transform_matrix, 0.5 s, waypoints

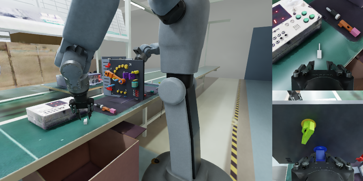R 350 47 141, 4 71 -70, 100 -7 -1, 24. L 256 459 38, 38 -31 -87, -64 -76 -1, 35. Camera -273 801 309, 57 -79 -24, -81 -59 0
right matrix: 0.054 0.998 0.044 0.350 0.701 -0.069 0.709 0.047 0.711 -0.008 -0.703 0.141; gripper: 0.024
left matrix: 0.663 -0.644 0.382 0.256 -0.563 -0.765 -0.315 0.459 0.494 -0.006 -0.869 0.038; gripper: 0.035

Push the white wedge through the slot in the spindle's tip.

right matrix: 0.053 0.998 0.044 0.350 0.701 -0.068 0.709 0.048 0.711 -0.007 -0.703 0.141; gripper: 0.000
left matrix: 0.643 -0.658 0.392 0.284 -0.561 -0.753 -0.345 0.440 0.522 0.002 -0.853 0.010; gripper: 0.000
